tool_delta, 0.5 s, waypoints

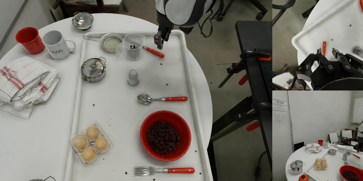R 106 557 496, 2 100 0, -52 1 -85, 42. Camera 645, 0 89 45, 100 0 0

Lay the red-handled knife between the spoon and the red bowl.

R489501507498498500501
